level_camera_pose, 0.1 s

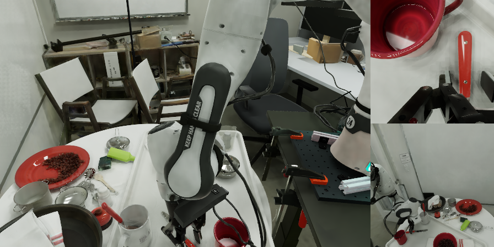R 16 615 376, 21 94 -27, -79 0 -62, 40. Camera 638, 0 52 85, 100 0 0
R504654344521594473421500438040

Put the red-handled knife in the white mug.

hold
